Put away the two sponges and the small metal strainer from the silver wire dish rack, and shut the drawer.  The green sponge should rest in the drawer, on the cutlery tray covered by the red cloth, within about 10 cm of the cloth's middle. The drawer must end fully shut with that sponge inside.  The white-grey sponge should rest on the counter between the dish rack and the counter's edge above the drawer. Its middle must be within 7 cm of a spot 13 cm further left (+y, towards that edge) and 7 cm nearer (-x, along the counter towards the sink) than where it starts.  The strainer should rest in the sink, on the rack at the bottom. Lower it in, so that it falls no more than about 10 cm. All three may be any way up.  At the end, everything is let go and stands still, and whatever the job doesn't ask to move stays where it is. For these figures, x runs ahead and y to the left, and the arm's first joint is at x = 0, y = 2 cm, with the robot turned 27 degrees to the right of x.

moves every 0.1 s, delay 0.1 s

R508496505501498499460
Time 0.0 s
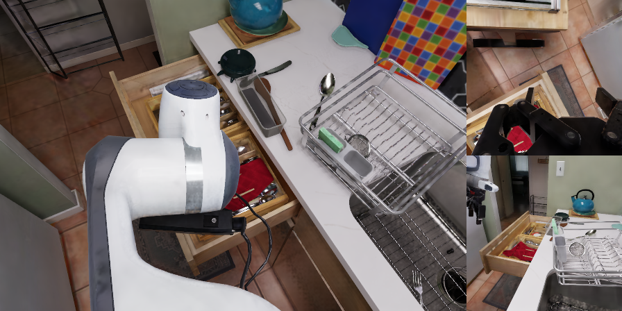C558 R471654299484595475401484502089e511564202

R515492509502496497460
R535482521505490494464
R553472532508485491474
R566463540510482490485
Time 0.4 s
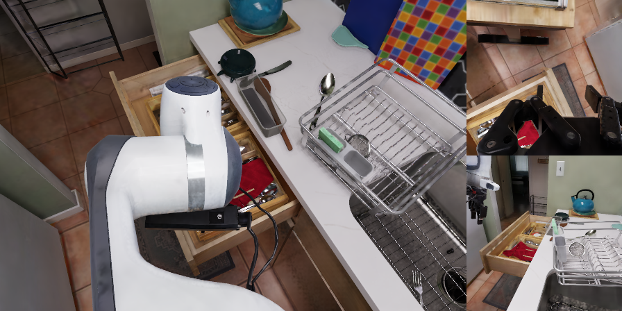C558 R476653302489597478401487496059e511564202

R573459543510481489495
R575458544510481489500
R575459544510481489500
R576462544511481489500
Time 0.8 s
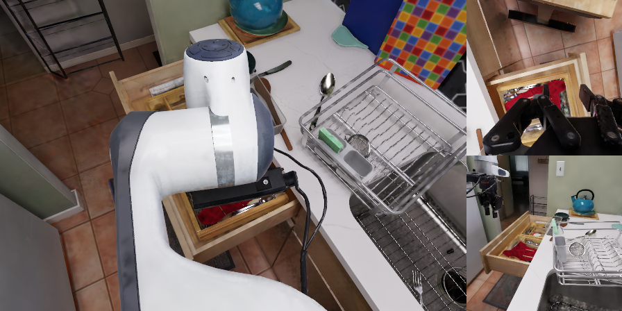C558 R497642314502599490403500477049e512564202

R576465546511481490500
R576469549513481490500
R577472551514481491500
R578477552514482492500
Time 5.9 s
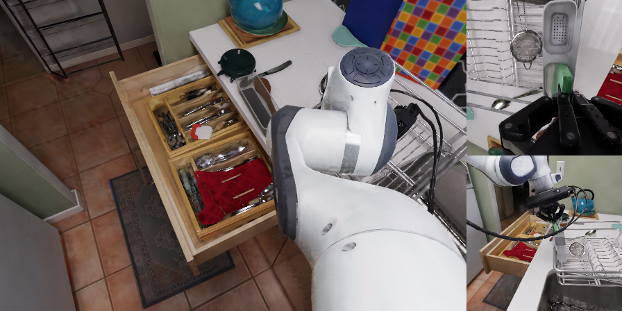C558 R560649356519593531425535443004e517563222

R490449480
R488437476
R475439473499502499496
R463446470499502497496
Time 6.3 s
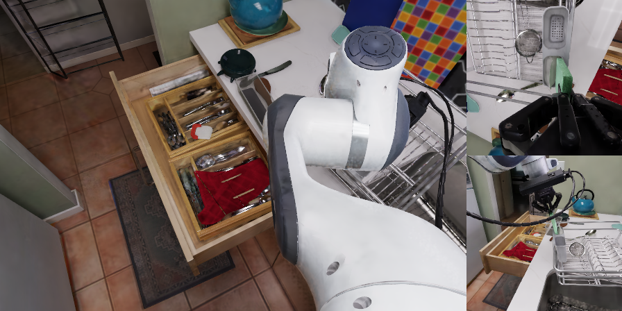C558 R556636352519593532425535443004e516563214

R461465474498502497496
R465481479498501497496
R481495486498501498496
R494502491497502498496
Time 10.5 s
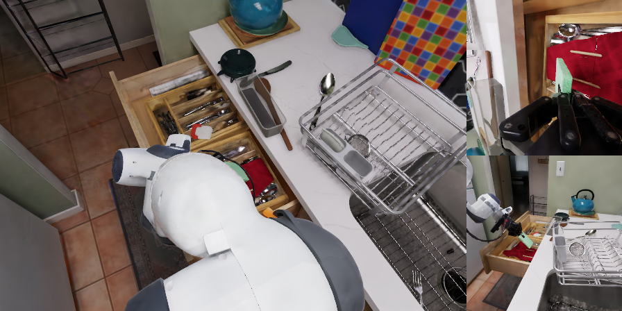C558 R494697359565568534439573469004e502576258

R502536506
R505528504
R504518502
R502512500
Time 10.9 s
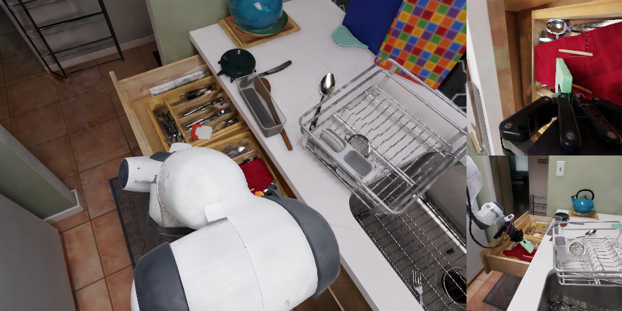C558 R495708362566567533440574470004e501582266

R500506499500500500533
R499503498500500500533
R499502497500500500531
R500502496500500499520
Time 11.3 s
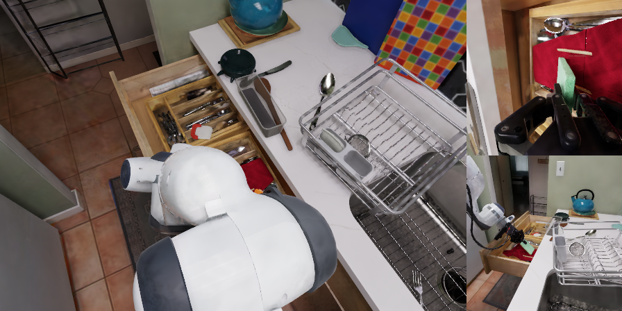C558 R495709362566567533440574470022e500583268

R500503496499500499511
R501502496
R501502497
R502501497
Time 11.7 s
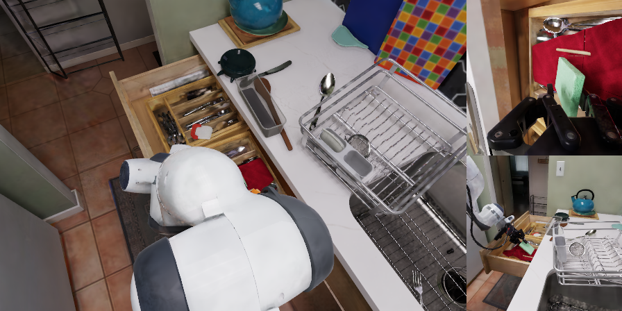C558 R494710362567567533440574470038e500584268

R502500498
R501499498
R500499498
R500499498
R500499498
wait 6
R495492496
R490485494
R482472490
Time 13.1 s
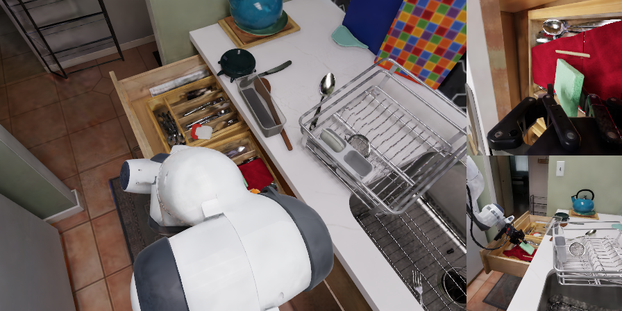C558 R495710361567567533440574470038e500584268

R475462487
R465453482501499499500
R457449477
R447453471502499498463
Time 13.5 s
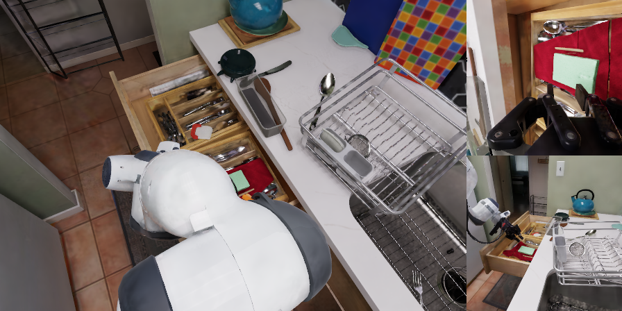C558 R486701358567567532440574470038e497580263

R439458467502499497463
R433472465501499497466
R429484465501499498477
R427495467501500500487
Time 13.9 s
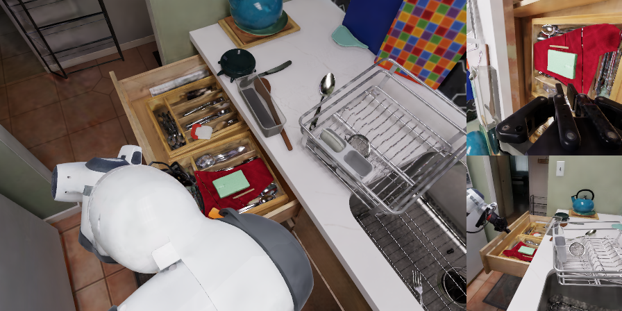C558 R470689349568565534443576470013e493576256

R426503468
R432516474501503501500
R437527479500503501500
R459541491500504501500
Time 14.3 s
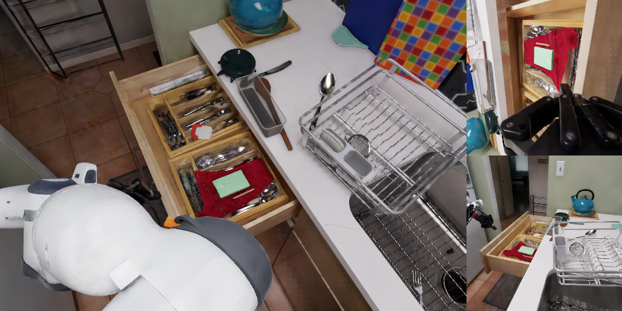C558 R446687335568563536445577469000e485579255

R478551502500504502500
R496556512500504502500
R506556519501503501500
R506549522502501502500
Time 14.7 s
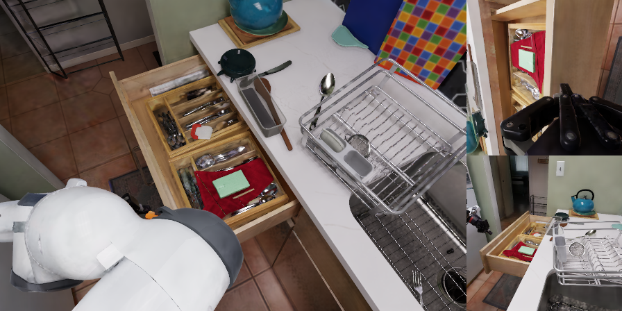C558 R440699331570564533444577469000e479585260

R503543521503500503500
R498529518503500503500
R494518516503499503500
R491510515503499503500
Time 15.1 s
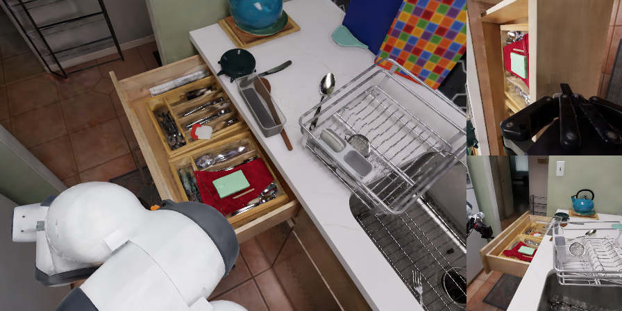C558 R444709332571563532445577469000e477590265

R491507514503499504500
R491507514503499503500
R492508513503499503500
R494508511502499503500
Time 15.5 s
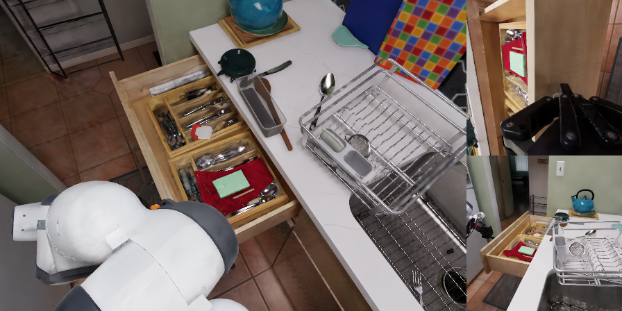C558 R443709334570564532444577470000e477591265

R496507507
R498505504
R500502502
hold
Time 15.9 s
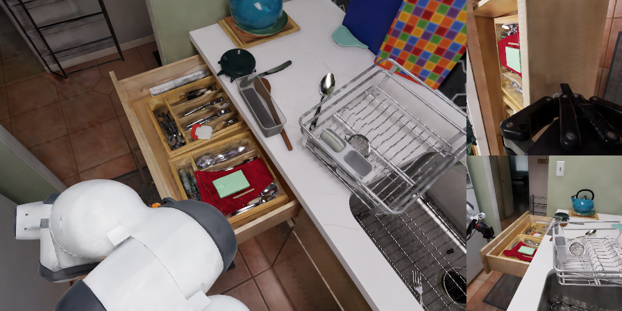C558 R441711336569564534443577471000e476592267

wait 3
R501499499
R501498499
R500498498
R500498498
R500498498
R504498501
R509498503
R513499505
R516498507
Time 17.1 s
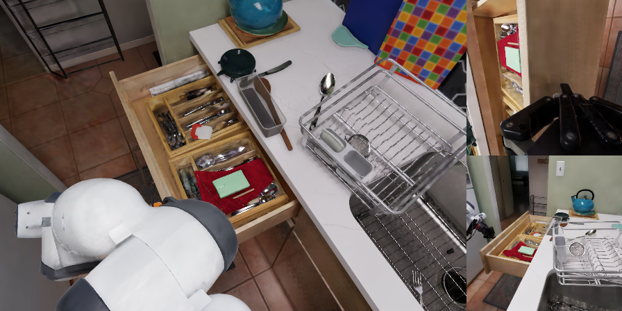C558 R442712337568565533442576471000e477592267

R518498507
R519497507
R520496507
R524495508
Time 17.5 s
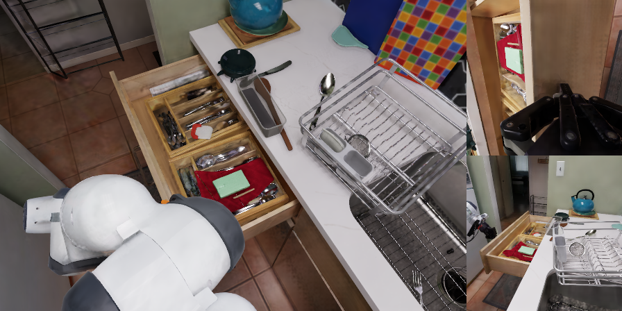C558 R445712339568566533441576472000e479592268

R531495512
R538495516
R546495520500499497500
R552495523500499497500
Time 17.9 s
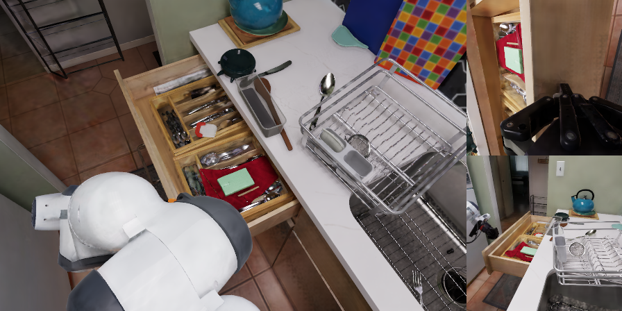C558 R449712341567566533440575472000e481591268

R560495527500499497500
R564495530
R569494532
R572494533
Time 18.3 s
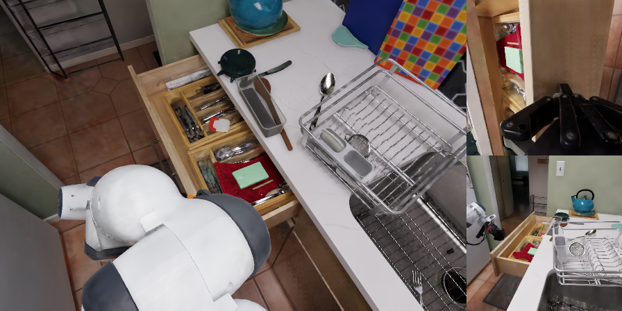C558 R463713348568565534441576472000e486588268

R573494533
R573494533
R570494531
R566494529
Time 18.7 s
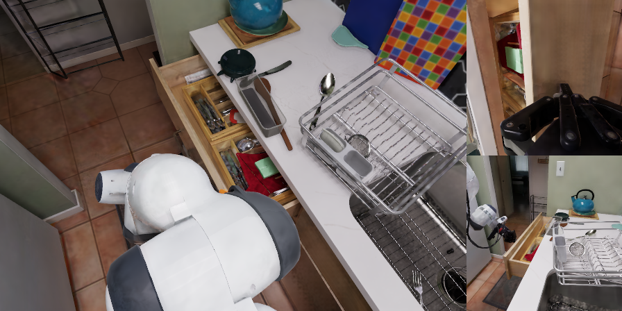C558 R483713358568565534441576472000e493586269

R560494526
R554494524
R546494521
R541494520
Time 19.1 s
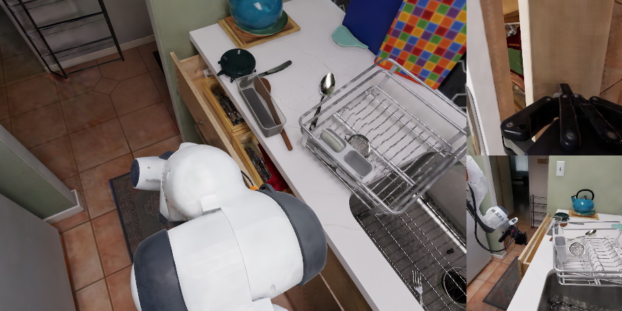C558 R502713367569564533442576473000e499586271

R535495518
R531495518
R526495516
R523495516
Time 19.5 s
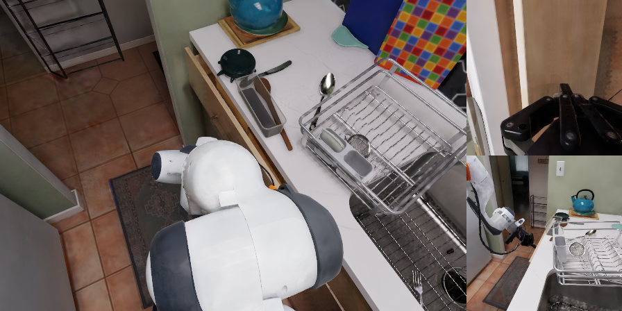C558 R513712371569565533442576472000e503586271

R519496514
R517497513
R515498512
R513499512
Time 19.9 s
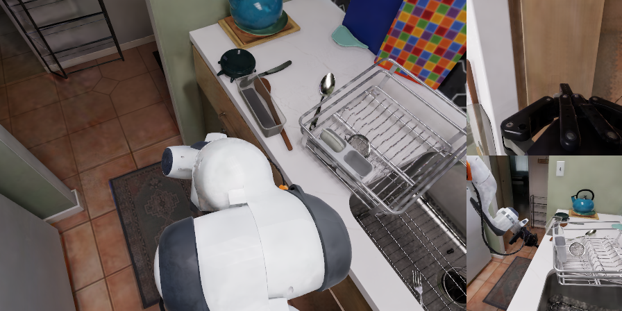C558 R519711374569565533442576472000e505586272

R512500512
R511500512
R510501511
R509502510
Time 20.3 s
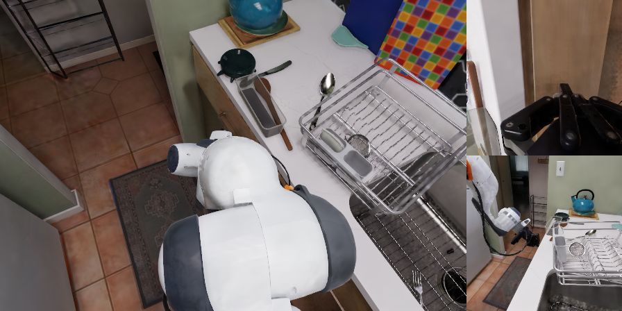C558 R522711375569564534442576472000e506586272

R506502509
R504503508
R502503508
R502503507
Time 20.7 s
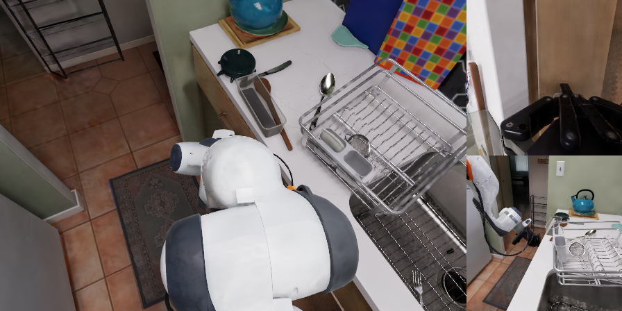C558 R524710376569564534442576472000e506586272

R502503507
R502503507
R501503506
R502502505
R502500504
R503499503
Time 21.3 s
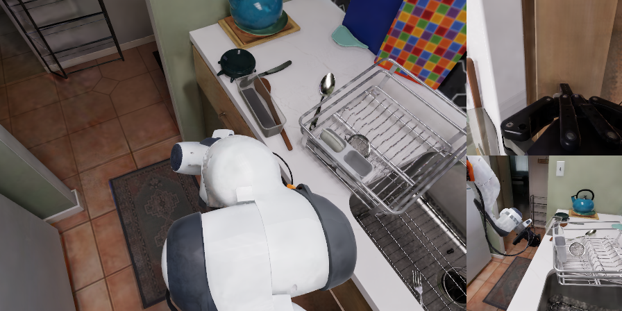C558 R523711377568565534442576471000e506587273

R503498502
R504498502
R504498502
R503498502
R503498502
R503498502
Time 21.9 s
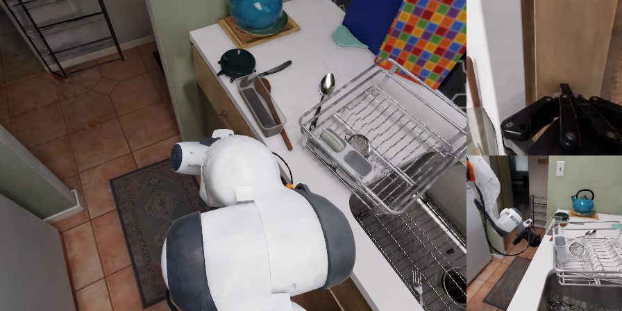C558 R523712377568565534442576471000e506587273

R504498502
R504498501
R498492497500500500523
R493485493500500501523
R483465483499500502520
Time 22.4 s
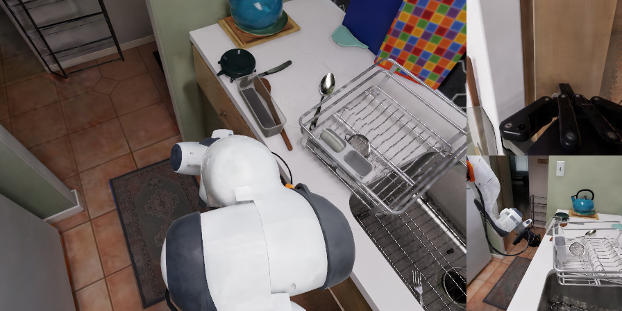C558 R523712377568565534442576470009e506587272

R476445473498500504509
R483422469496499508500
R491409463495498511500
R503404461494496514500
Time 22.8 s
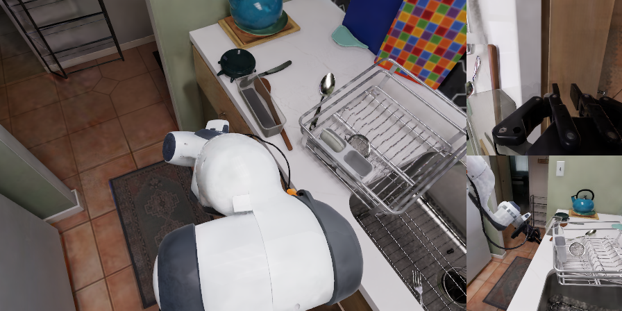C558 R518699377565568534440573469023e506581266

R511406461493495516500
R515410461493494517500
R514414463493493517500
R516420464492492518500
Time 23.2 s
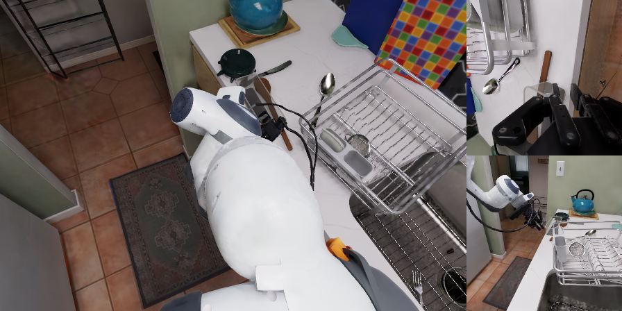C558 R523670373553578532431562463023e510569246

R520425465492491518500
R533435465490491519500
R543443465489491520500
R552457467488491520500
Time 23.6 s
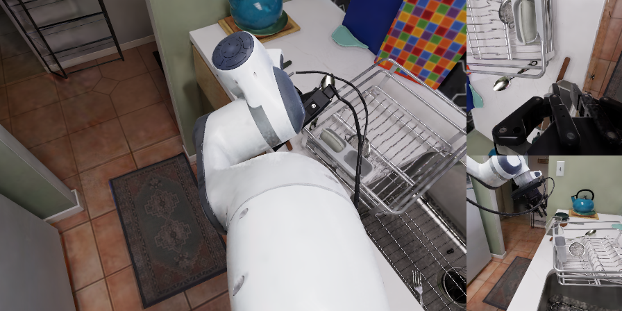C558 R534645367536588531425546453023e511564230

R556469471488490520500
R542484477489492517500
R527494484491493514500
R504502492493495509500
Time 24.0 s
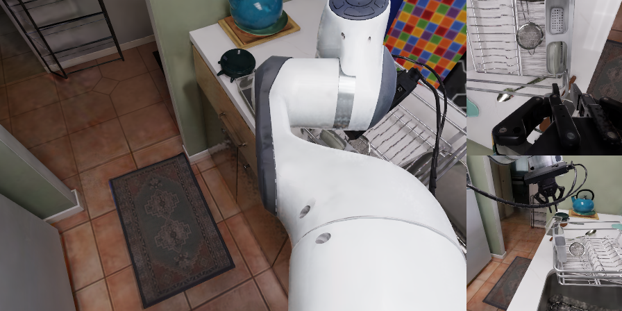C558 R556633359519595525422530444023e515564226

R489506497495497507500
R481508499496498505500
R480507498497498505500
R480505496497499505500
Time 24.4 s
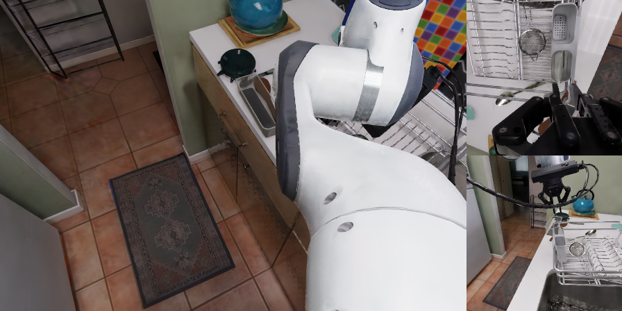C558 R560633359515596522423526442023e516564228

R480504496497499505500
R483503496498499504500
R490502498
R496501498
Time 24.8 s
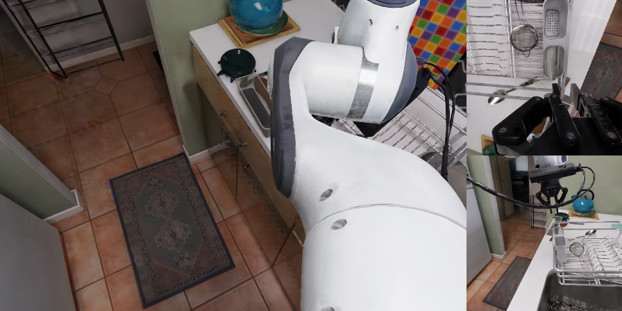C558 R555634358511597521423522440023e516564228

R500501498
R502500498
R502500498
R502500499
hold
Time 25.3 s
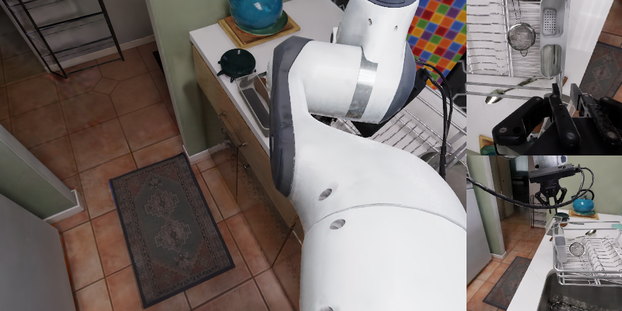C558 R555634358510597520423521440023e515564228

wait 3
R504507501
R509513503
R519529507
R528543512
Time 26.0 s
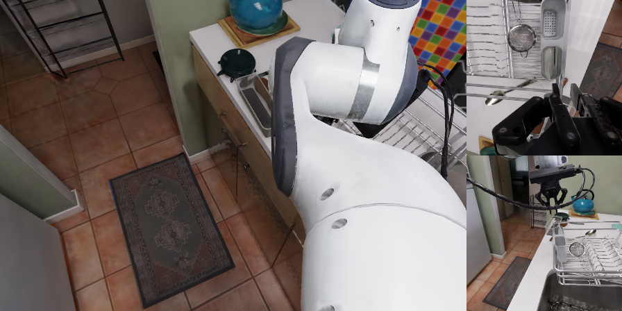C558 R556636357510598520423520440023e516564229

R527546515
R523544515
R514537513
R507530511
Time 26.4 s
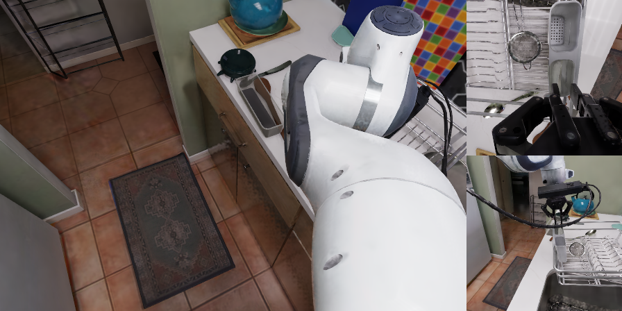C558 R562646359510598518422519440023e517565234

R503524509503500499500
R502521508503500499500
R502516507503500499500
R502513506
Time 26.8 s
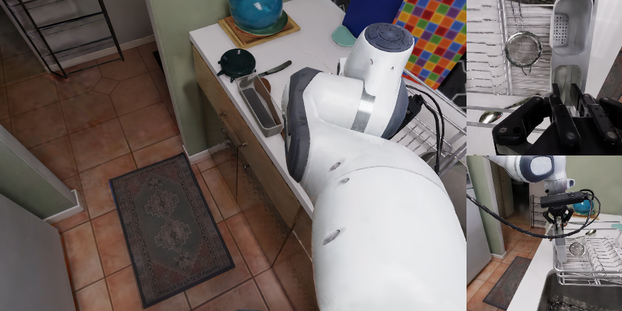C558 R564655361510598518422519440023e518566237

R502509505
R502507505
R502506505502500499477
R501505504502500499477
